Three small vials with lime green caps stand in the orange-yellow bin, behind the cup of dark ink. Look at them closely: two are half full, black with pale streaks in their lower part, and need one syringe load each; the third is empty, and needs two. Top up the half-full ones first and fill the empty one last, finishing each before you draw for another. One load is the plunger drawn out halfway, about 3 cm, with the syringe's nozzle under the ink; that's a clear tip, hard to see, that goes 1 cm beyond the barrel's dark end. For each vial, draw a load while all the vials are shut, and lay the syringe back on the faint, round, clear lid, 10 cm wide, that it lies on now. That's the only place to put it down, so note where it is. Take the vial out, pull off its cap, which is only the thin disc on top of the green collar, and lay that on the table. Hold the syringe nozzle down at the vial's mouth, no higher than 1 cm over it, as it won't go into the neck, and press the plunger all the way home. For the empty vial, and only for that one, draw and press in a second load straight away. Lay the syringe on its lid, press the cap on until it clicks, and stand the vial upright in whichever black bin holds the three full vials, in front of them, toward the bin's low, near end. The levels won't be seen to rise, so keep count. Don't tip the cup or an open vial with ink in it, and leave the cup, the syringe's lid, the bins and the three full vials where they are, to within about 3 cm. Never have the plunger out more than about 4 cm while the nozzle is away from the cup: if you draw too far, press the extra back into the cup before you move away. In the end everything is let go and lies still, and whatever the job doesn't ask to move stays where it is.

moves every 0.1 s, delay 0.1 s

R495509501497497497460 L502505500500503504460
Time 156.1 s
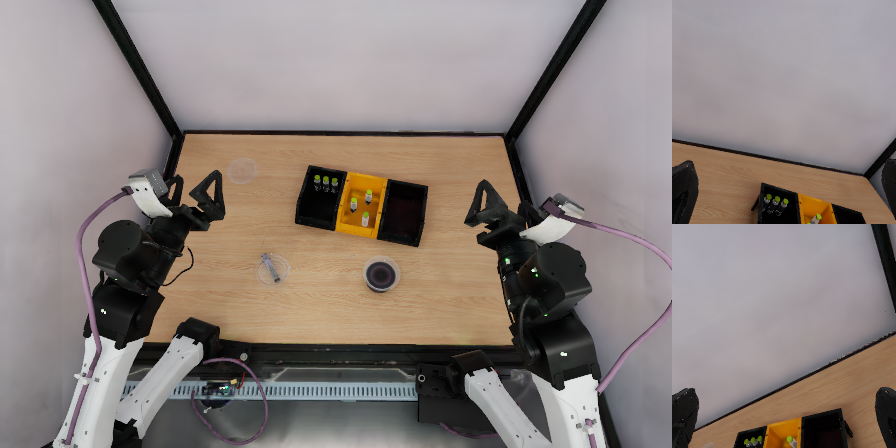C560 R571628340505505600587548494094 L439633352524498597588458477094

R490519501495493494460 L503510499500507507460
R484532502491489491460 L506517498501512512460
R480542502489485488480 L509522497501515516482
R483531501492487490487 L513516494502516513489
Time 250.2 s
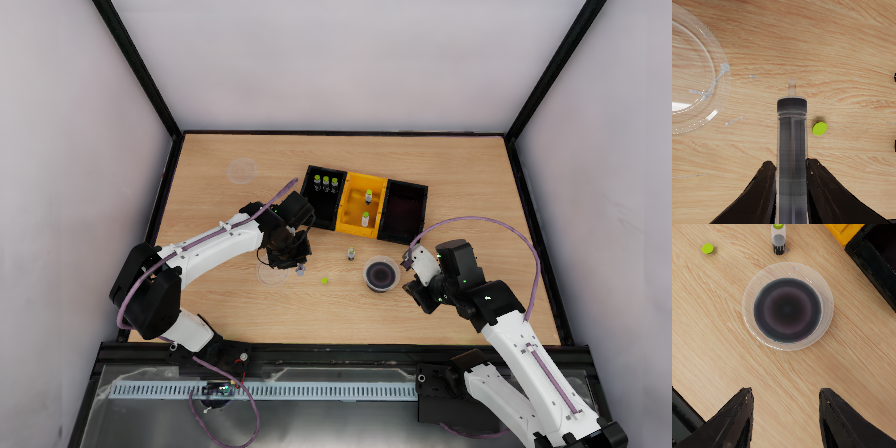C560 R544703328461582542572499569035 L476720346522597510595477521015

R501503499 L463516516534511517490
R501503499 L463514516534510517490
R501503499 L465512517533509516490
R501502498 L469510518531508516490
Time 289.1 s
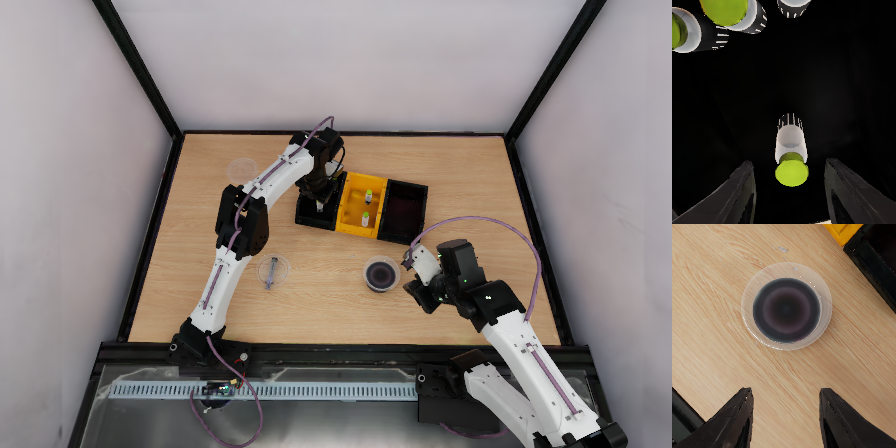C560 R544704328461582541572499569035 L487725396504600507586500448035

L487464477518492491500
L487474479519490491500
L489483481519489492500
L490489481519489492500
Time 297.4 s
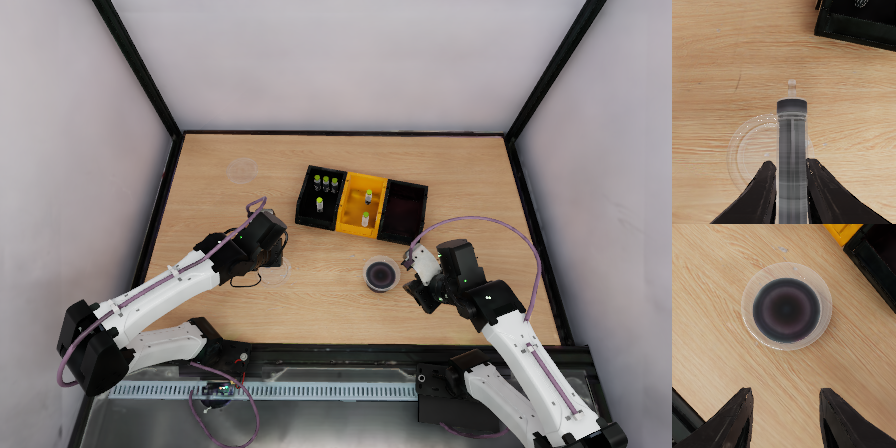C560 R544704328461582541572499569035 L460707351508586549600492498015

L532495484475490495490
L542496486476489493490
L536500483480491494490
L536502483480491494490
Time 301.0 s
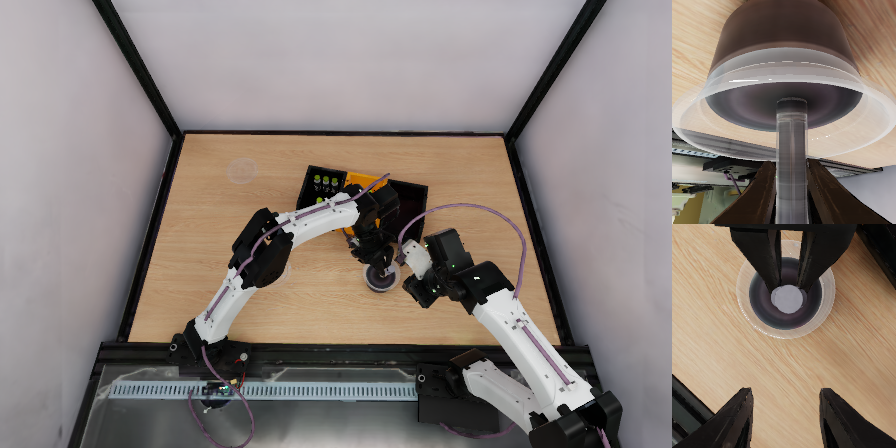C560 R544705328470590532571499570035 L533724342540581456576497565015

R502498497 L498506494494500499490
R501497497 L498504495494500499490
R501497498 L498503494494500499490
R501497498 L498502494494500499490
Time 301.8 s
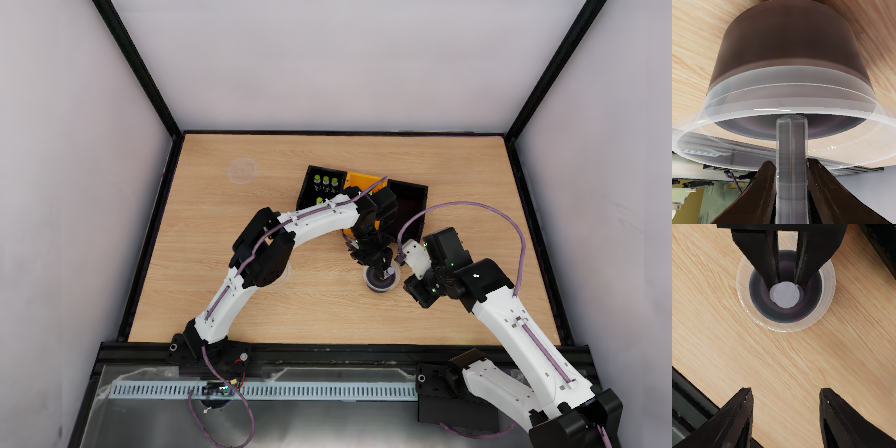C560 R544705327472591530573499569035 L533726341541578454576499565015

hold
hold
hold
L500498500
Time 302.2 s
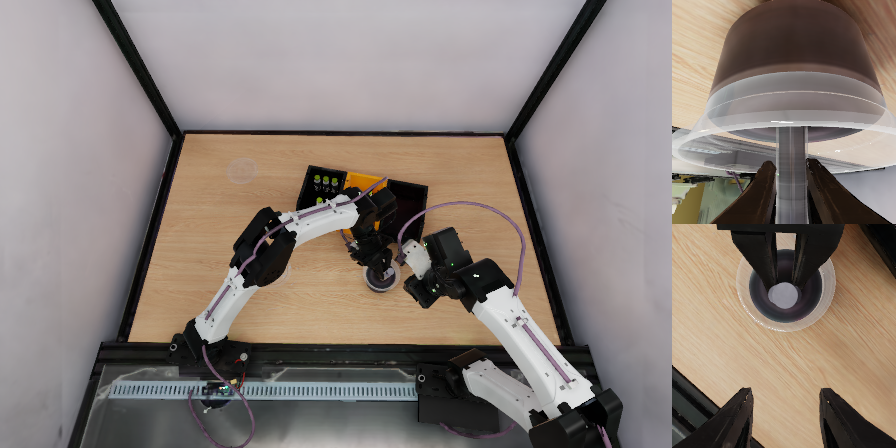C560 R544704327472591530573499569035 L533726340541578452576500566015

L500498500
L500498500
L500498500
hold
L500498500
R494502507
R488504513
R481508521
R478508526
R482504523503501502500 L501498501
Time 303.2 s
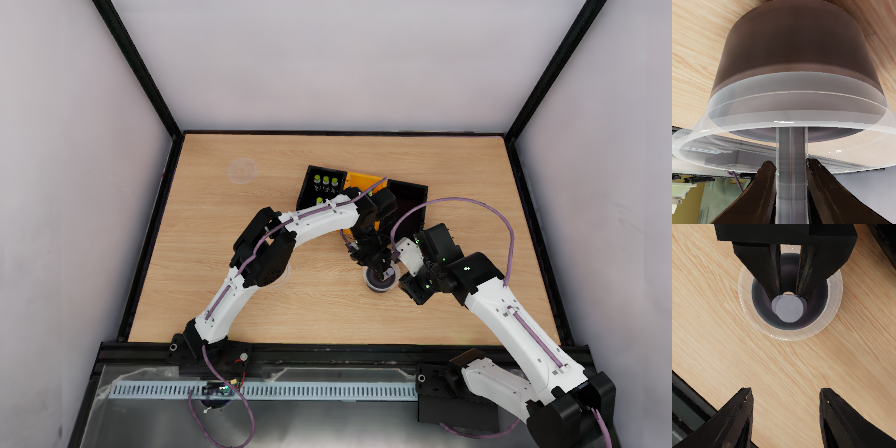C560 R541707330473593527572500570035 L533726340541578452576500566015

R485504522504501503500 L501498501
R487505519505501503500 L501498501
R488507517504501502500
R489507513503501501500
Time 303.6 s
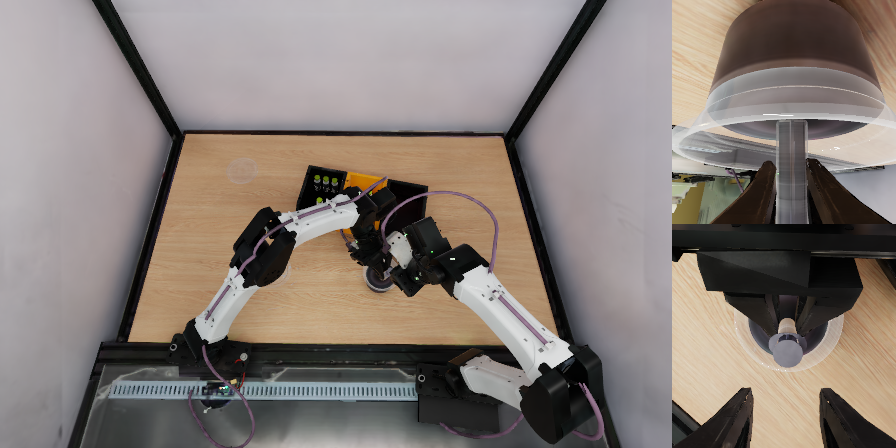C560 R537709335473592528572500569035 L533726340541578452576500566015

R493509510
R495509508
R497510506
R497513504
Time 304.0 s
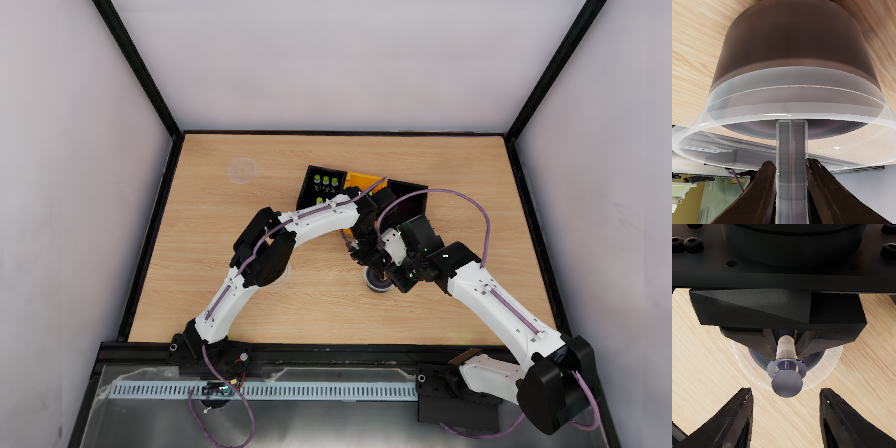C560 R535710338472591530572499569035 L533726340541578452576500566015

R498516502
R499517501
R500515500
R500511499
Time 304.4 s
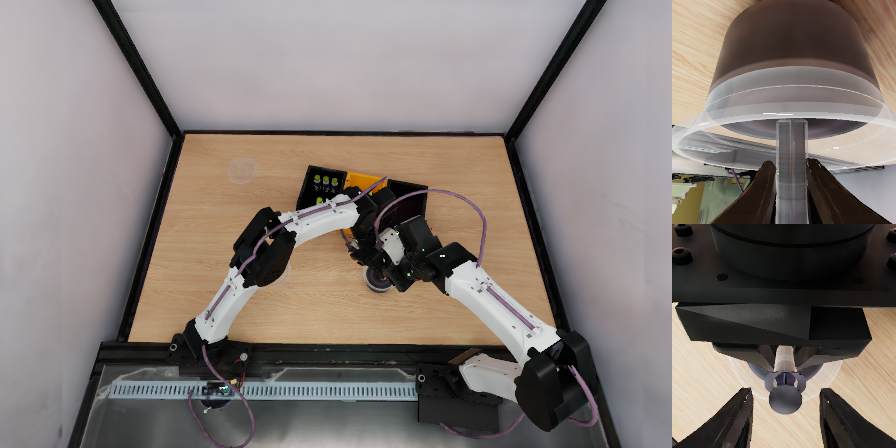C560 R534712339472591530572499569035 L533726340541578452576500566015

R501509499
R501509498
R501509498
R501509497
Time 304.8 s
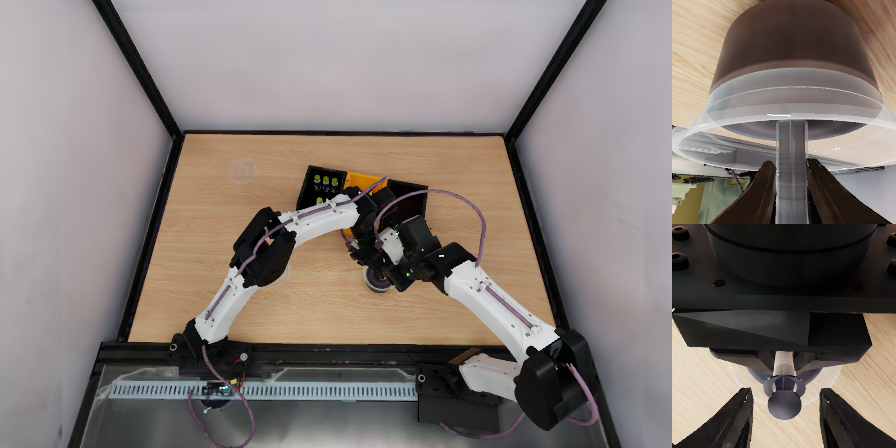C560 R534713339472591531572499569035 L533726341541578453576500566015

R501508497
R501505499
hold
hold
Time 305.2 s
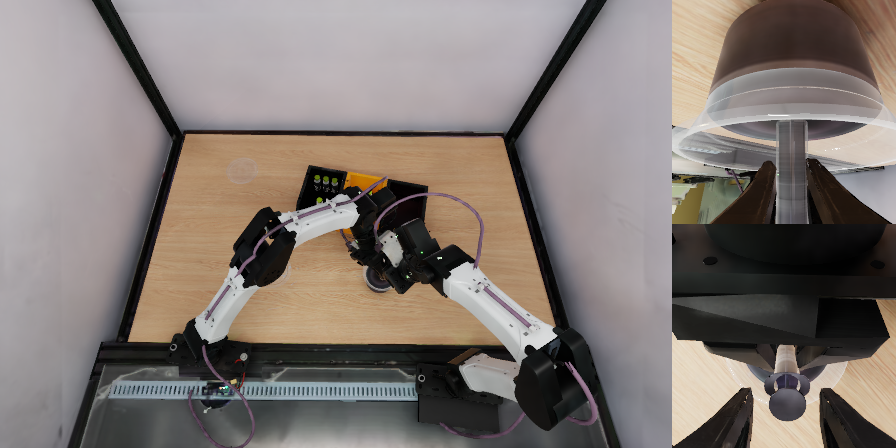C560 R534715338472591530572499569035 L533726341541578453576500566015

hold
hold
hold
R501500499500500500464
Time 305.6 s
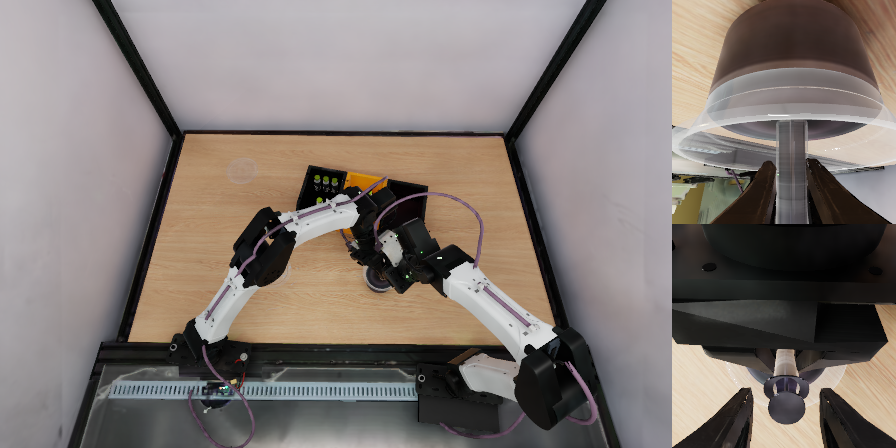C560 R534715339472591531572499569035 L533726341541578453576500566015

R501501499500500500464
R500500499500500500482
R500500499500500500484
R500500499499500500484
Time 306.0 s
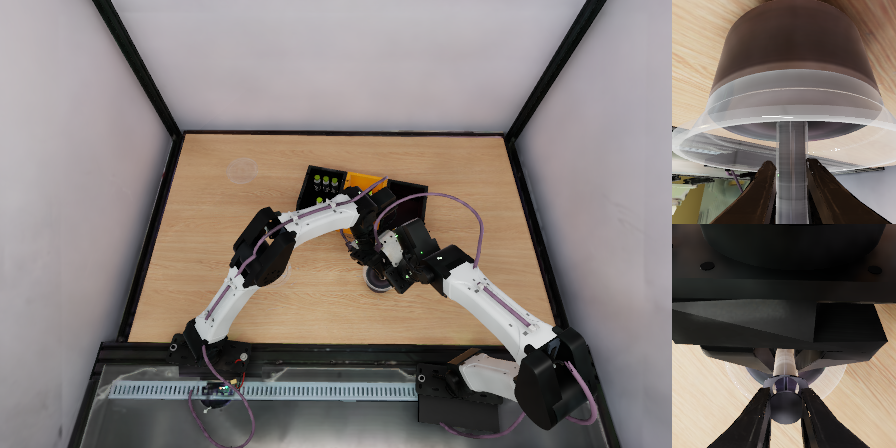C560 R534715339472591531573499569016 L533726341541578453576500566015

R501500499499500500484
R501498499
R500496498
R500493497
R501490496
R502487496
R502483496
R502480495
R502478495
R502477495 L498503502
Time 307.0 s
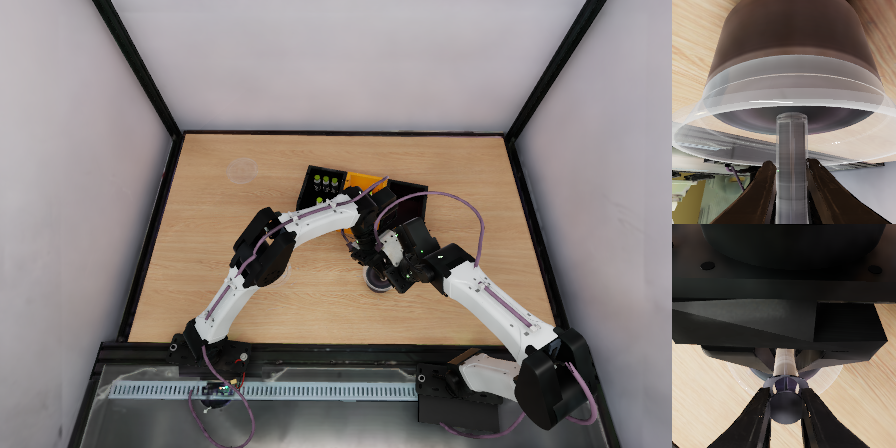C560 R535714338473592530573499569016 L534725340542577452576500565015

R502475496 L497504503
R501476497 L496504503
R501479497502499502490 L497504503
R500482498502499502490 L497504503
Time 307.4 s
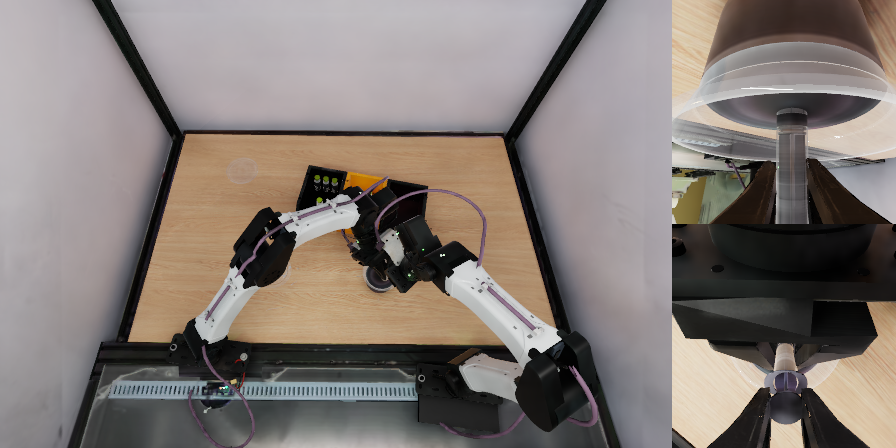C560 R535712337474592529573499569016 L534725339543576451576500565015

R500484498 L497504503
R500484498 L497504503
R500484498 L497504503
R500486498 L497504502
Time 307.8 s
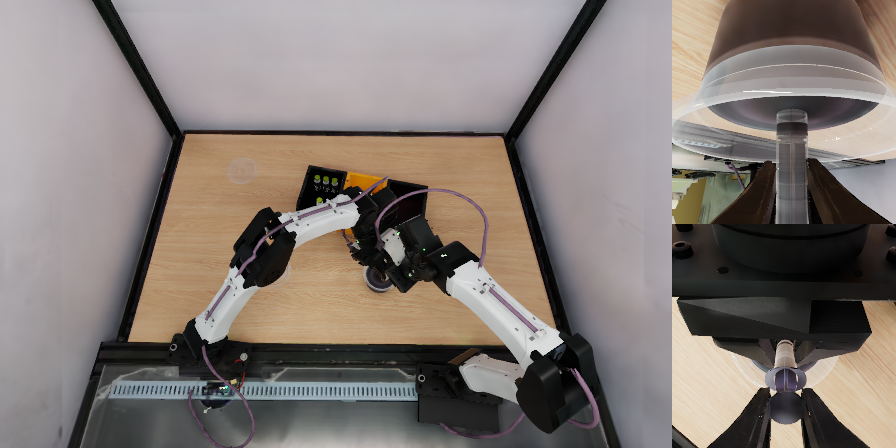C560 R535710337474592530573499568016 L534725340542577451576500565015

R500491499 L497503502
R499496500 L498502501
L499501500
L499501500
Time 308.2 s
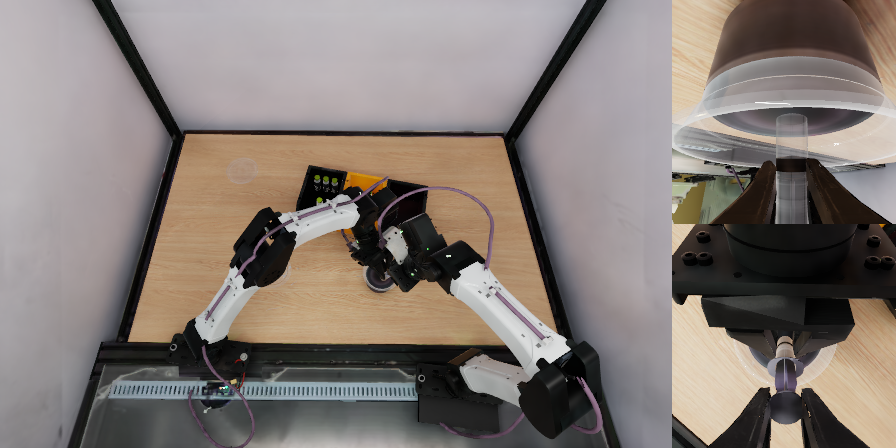C560 R536707337473591531573499568016 L533725340541577452576500565015

hold
hold
hold
hold
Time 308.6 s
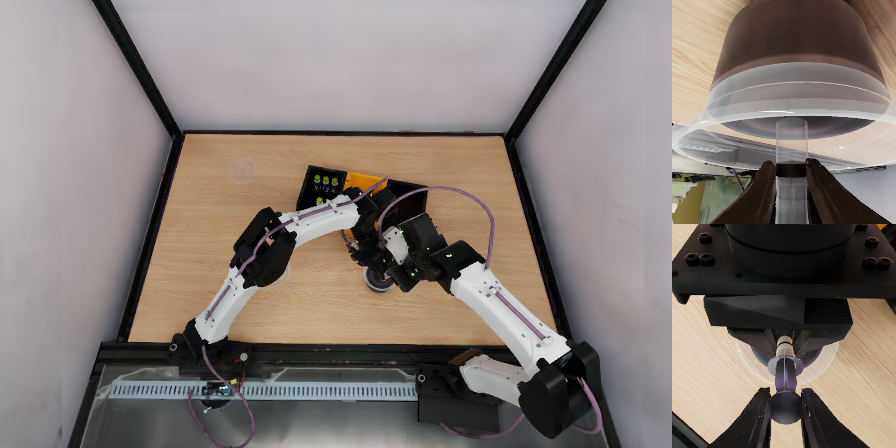C560 R535707337472591530573499569016 L533726340541577452576500565015

hold
R499501501500499500520
R499501501500499500520
R499501501500500500518
R500503501 L504494496498501497490
R501504500 L507493492497502496490
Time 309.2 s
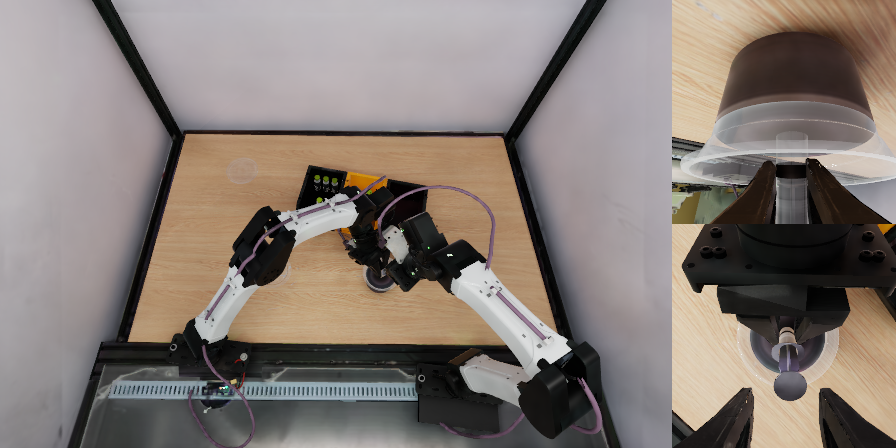C560 R535706337471591530572499570035 L531728343539580455575501567015

R501504500 L507493492497502496490
R501504500 L507493492497502496490
R502497499 L506493493498501497490
R503490497 L505494495498501497490
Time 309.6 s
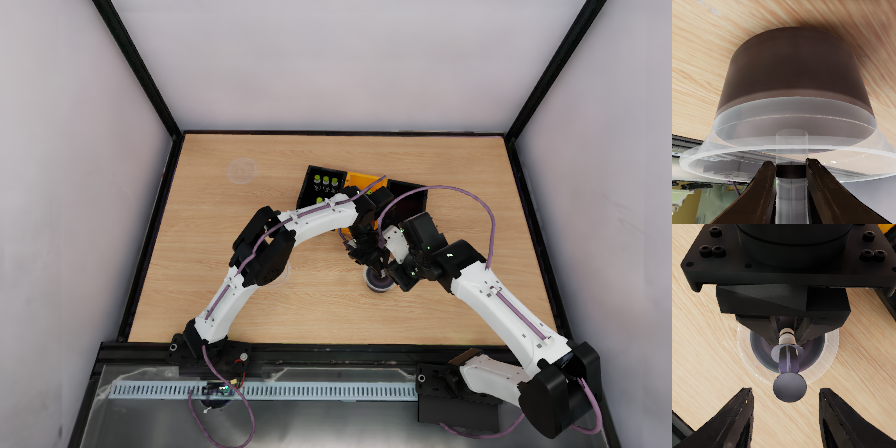C560 R535706337471591530572499570035 L532727342540579454575500566015

R510483490 L504495497
R515477483 L503496497
R524477474 L503497498
R529478466 L502498499
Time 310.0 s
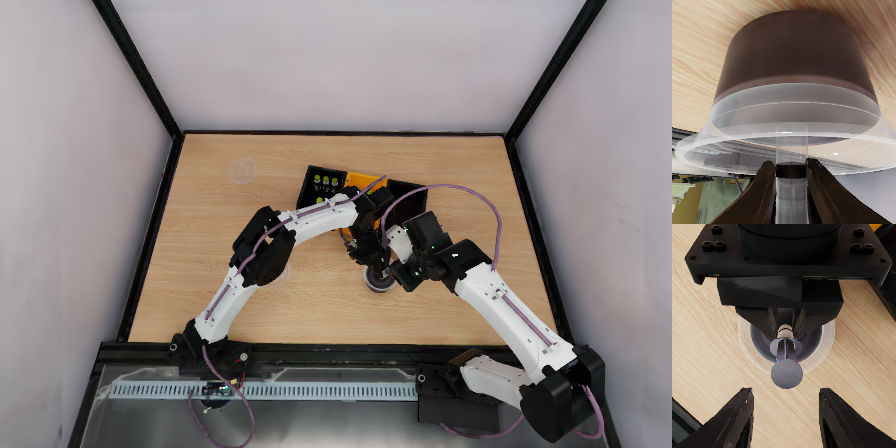C560 R537703335472591531573499569035 L532726341542577452575500566015

R527484466 L501498500
R518493474498498499500 L500484502
R508501483496497498500 L500469502
R503505490496497498500 L495456502505502502490
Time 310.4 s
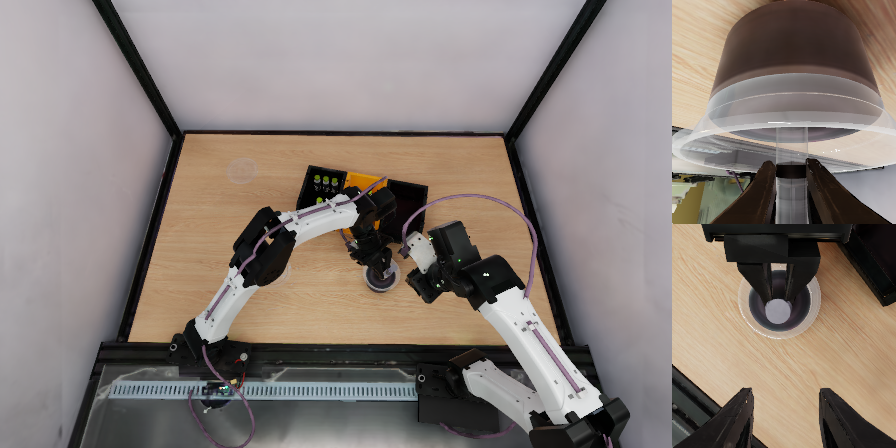C560 R545696328472590534574498567035 L533724341542577453575499566015

R501505493497498499500 L488451500509504504490
R501503495498498499500 L483463497508504506490
R500503495 L468474498513506509490
R500502496 L456485500517508511490
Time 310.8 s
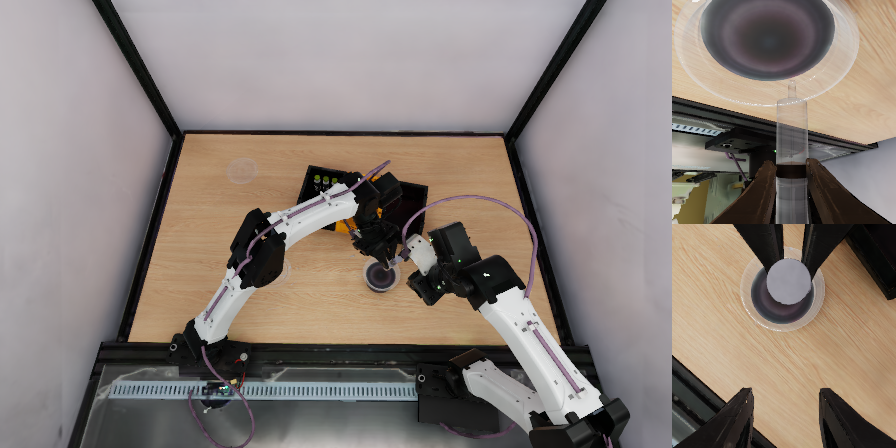C560 R545697327472591532573498568035 L534711342543579457577493563015

R500502497 L460495502515507511490
R497504508499503500494 L454501504516507511490
R494505520499507501494 L451507507517508511490
R493506525499509501500 L449513508517507512490
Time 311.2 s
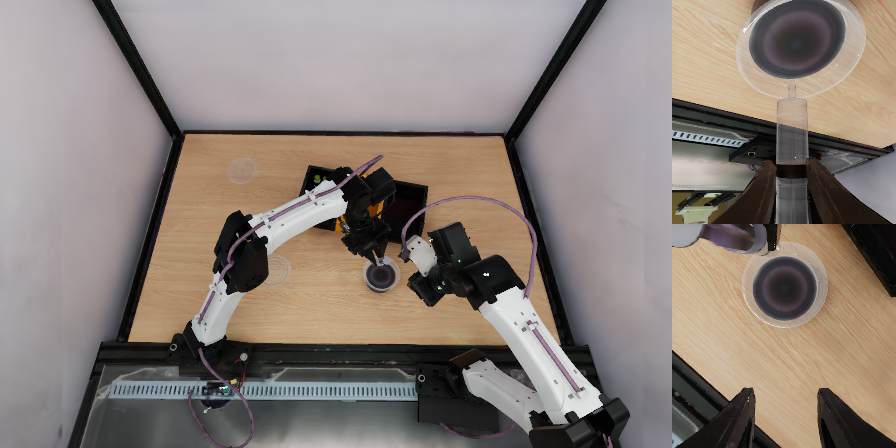C560 R545698326473591530573499569032 L524706341536587465582489556015

R491504538502514502500 L451509511519508510490
R489500547504518502500 L451506516521508508490
R488495552507520503500 L452507518520507508490
R487494557508521503500 L451507519520507508490
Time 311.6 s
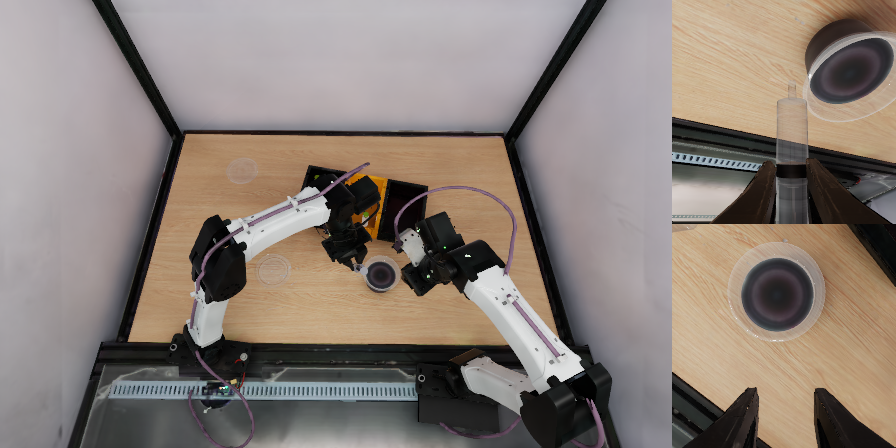C560 R542703335477594527580503560030 L509707339526594476588488545015

R488496558508522503500 L453507520521507508490
R487497560507523503500 L452509519521507509490
R490495547507518502500 L463508517516505508490
R490494547507519502500 L463507518516505508490
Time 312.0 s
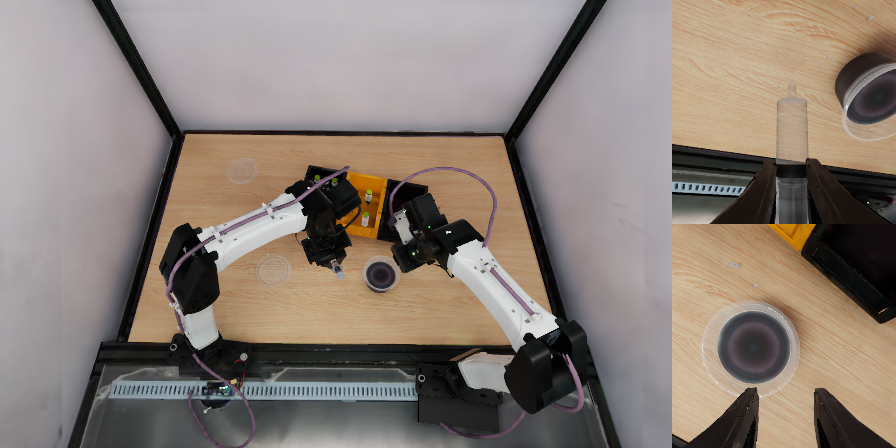C560 R539706349481593530589503545030 L498706340521597489592484536015

R490495547507519502500 L461508519517505508490
R488496555507522502500 L453510517518506509490
R491497544507518501500 L462507516515504508490
R491497544506518501500 L463505518517505508490
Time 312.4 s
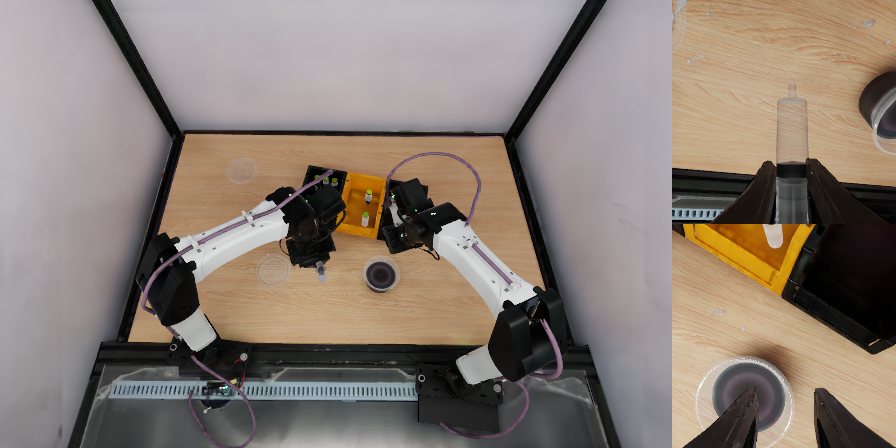C560 R537707358485593533594503534030 L489707341518598498594483529015

R491496545507519501500 L462507518517505508490
R489496554506521502500 L453511517518506510490
R492498542506518501500 L462507517515504509490
R493499541505518501500 L463505518517504509490
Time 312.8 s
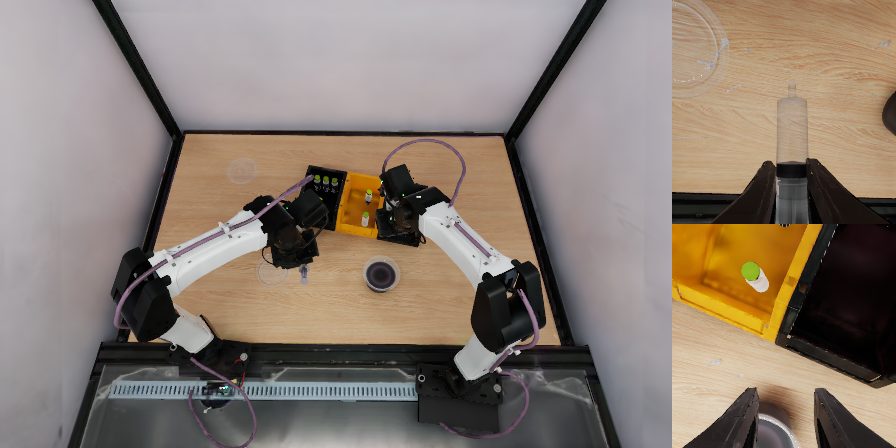C560 R533710371490593535598504518030 L478706342516598511596482520015

R493498543505520500500 L462506518517505509490
R490498552505522500500 L453509517519505511490
R494500538504518500500 L461506516515503509490
R496503533502518499500 L466508517516504509490
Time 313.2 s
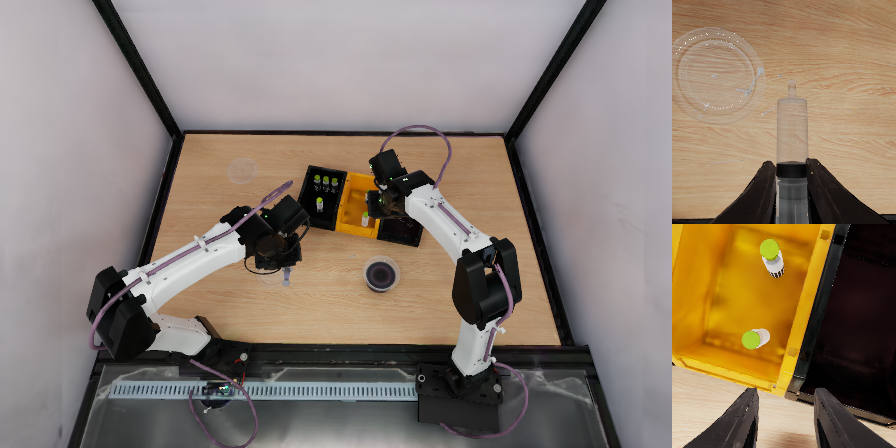C560 R530710383493592539600505506030 L470706343514597521598483512015

R497502533502519499500 L469513518517505510490
R492500546503521499500 L464519516518505511490
R496502534502518499500 L471514516515503510490
R498506530501518498500 L479516518517503509490
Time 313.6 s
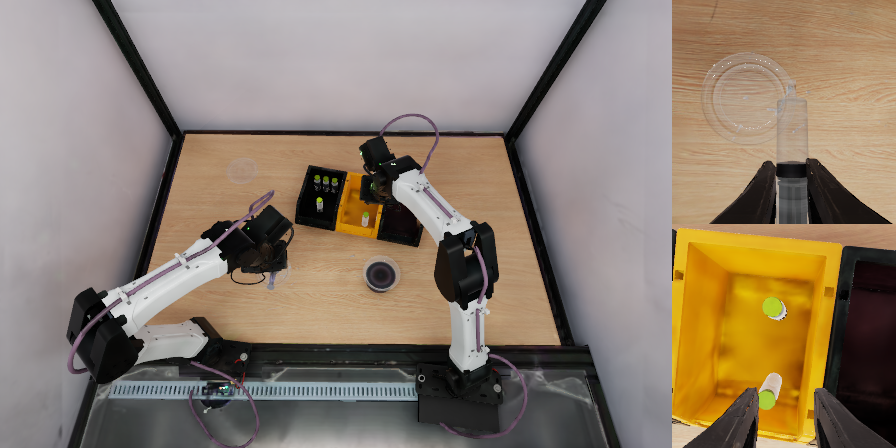C560 R527712395497592540599507492030 L462709343513594531599486504015

R499505528500519498500 L485523519517504509490
R496502536502520498500 L485531516517504510490
R498504530501518498500 L487525515516503509490
R504505512499514496500 L493519517517502507490
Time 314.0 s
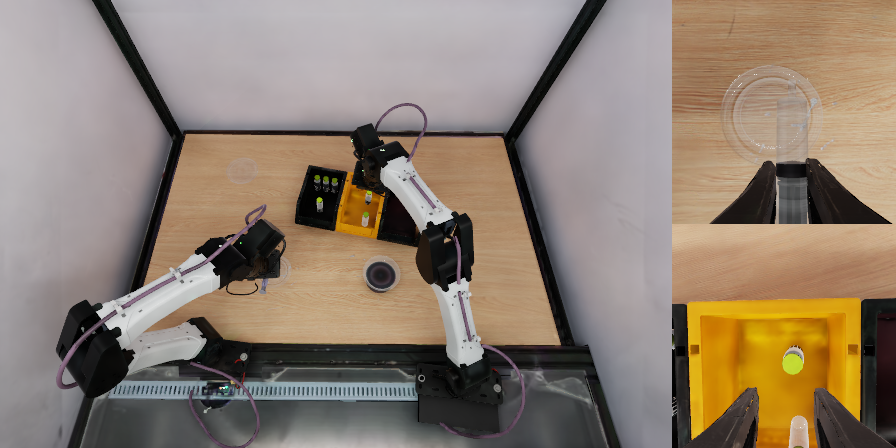C560 R523714408501591541597509477030 L458717344510591541599491496015

R507502500498510496500 L496516517517502506490
R508498496499507496500 L495517516515501506490
R505495499502505497500 L494515515514500506490
R504496501502504497500 L495512515513499505490
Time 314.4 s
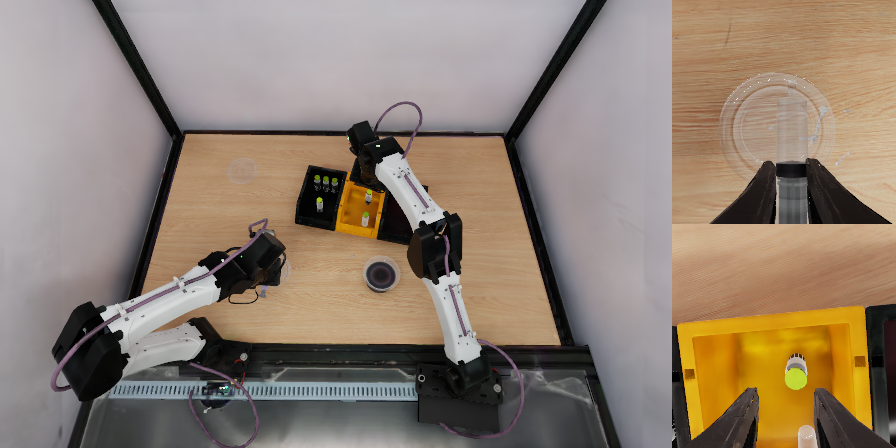C560 R524716407504593537596507472030 L458722345511587548599493490015

R504497502503504497500 L495510513512499505490
R503497501502503497500 L494509512511499505490
R502497502502502498500 L493509511510498505490
R501498501 L493510511510498505490
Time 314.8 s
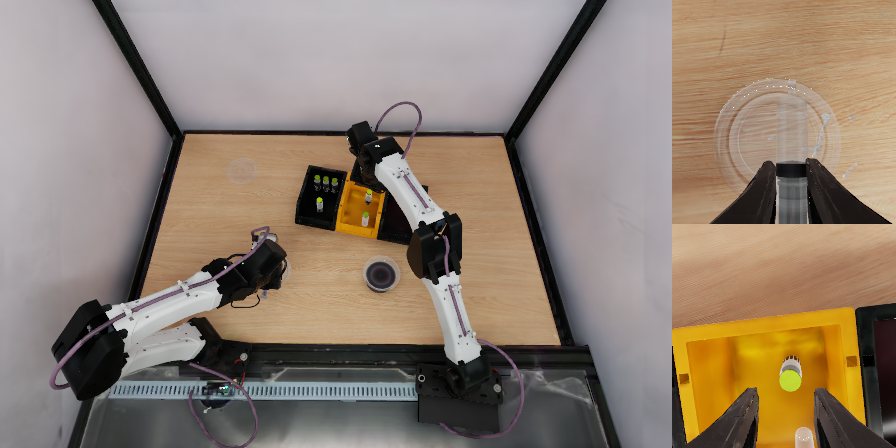C560 R525715407508592538595505469030 L458725346511584554599495487015

R500498501 L493507510509498505490
R500498501 L493505510507497505490
R499498501 L492503510506497505490
R499498501 L492503509506497505490
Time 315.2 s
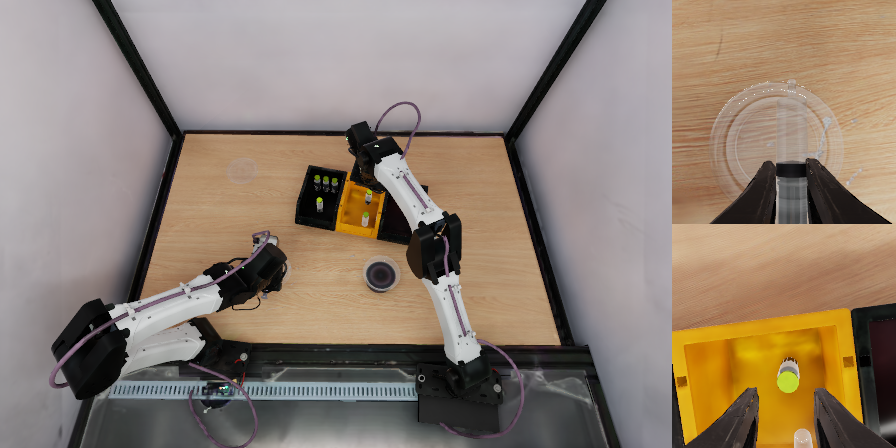C560 R525715407509592539595504468030 L459726346512582556599495486015

R499498501 L491504508505496505490
L490504507505496505490
L491504506503496505490
L493503504502497504490
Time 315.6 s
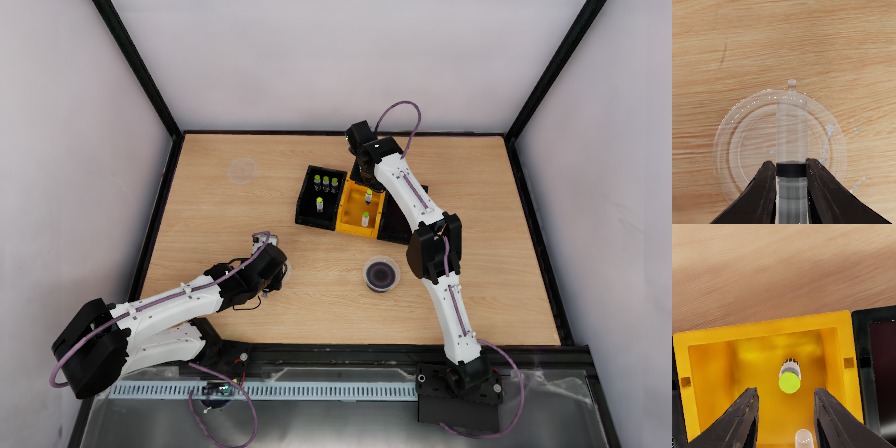C560 R525715408508592539595505468030 L458727347509580559599498487015

L496502503502498502490
L498500502
hold
hold
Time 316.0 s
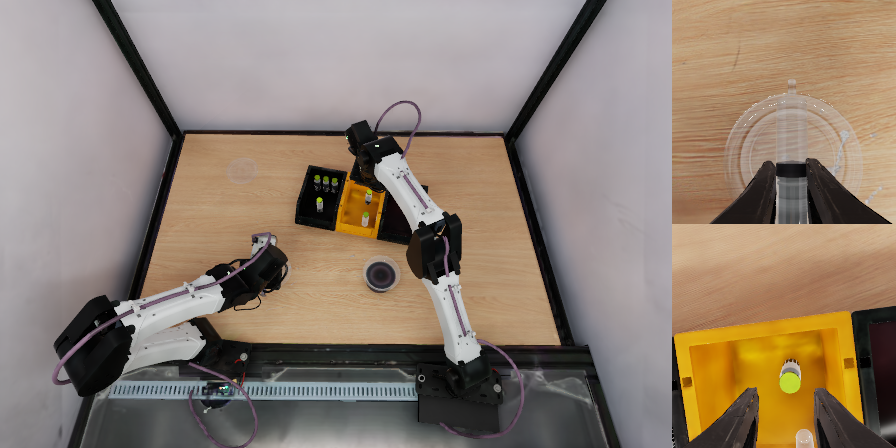C560 R525714408508591540595505468030 L456727348506580560599500489015

hold
hold
R500510499497500499500 L501505499
R500517499495500498500 L501511499
R500518499495500498500 L501511499
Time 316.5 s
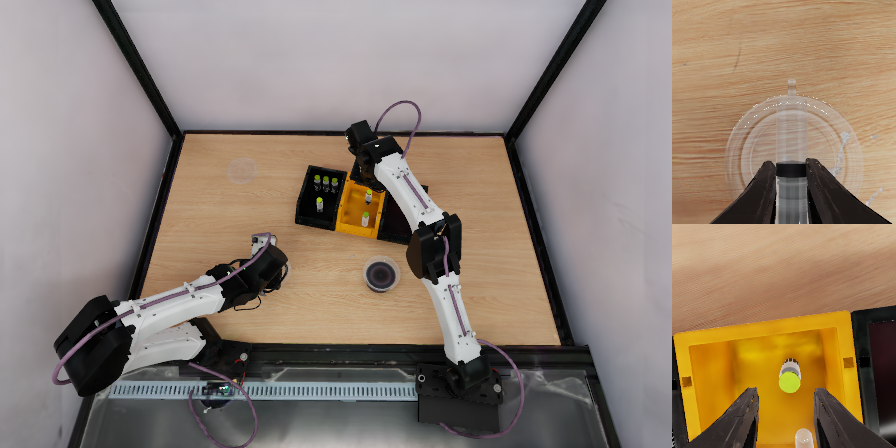C560 R525715408508592539595505468030 L456728348507579561599500489015

R501522497494500498500 L501511499
R502520495495500498500 L503508500
R501516497496500499500 L503507500
R501513498 L502507500
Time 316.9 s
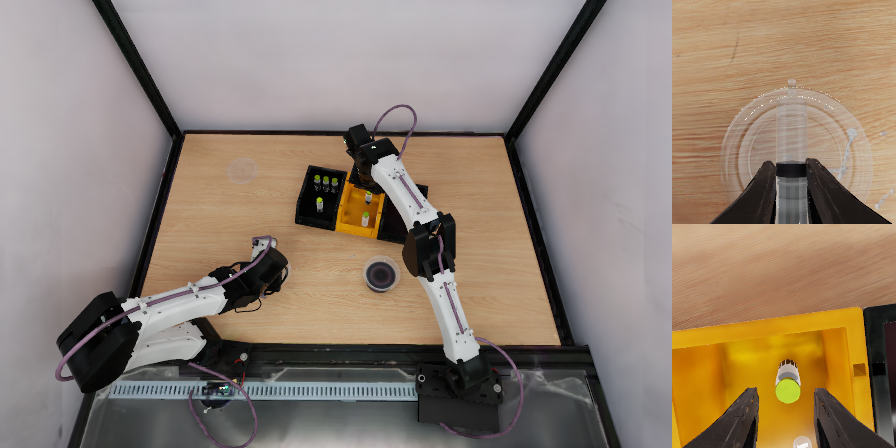C560 R525720408510593535595502468030 L456731348506580560599501489015

R501515498 L502506500
R501516498 L502506500
R501518498 L501507500
R500518499 L501508500
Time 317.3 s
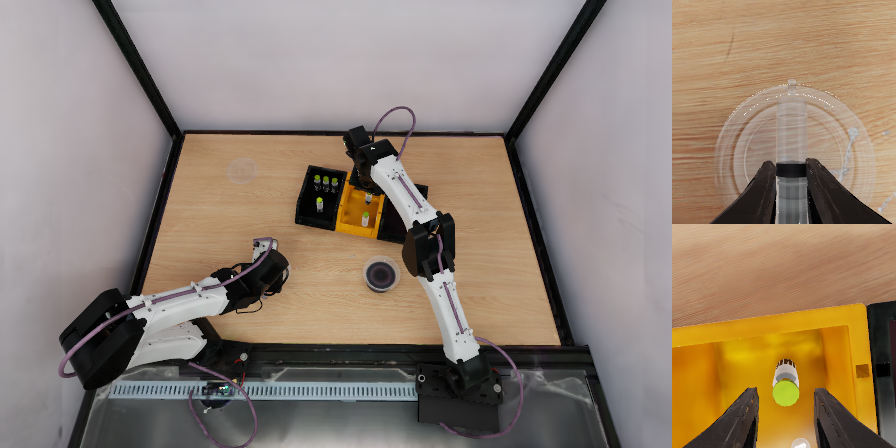C560 R525723407511594533595500468030 L456733348507579560599501488015

R499514502 L501507500
R499507503 L501505500
R498502503 L501503500
R499501502 L501502500
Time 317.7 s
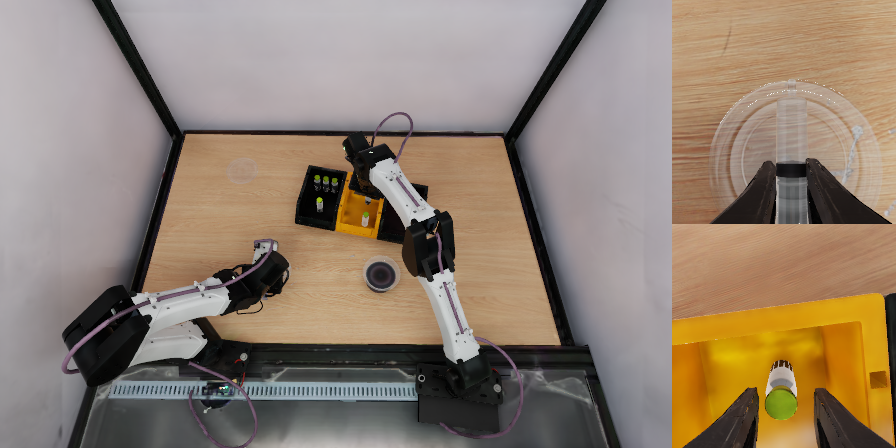C560 R525727407512594532595499468030 L457734348507579560599501488015

R499499502 L500502500
L500502499
L500502499
hold
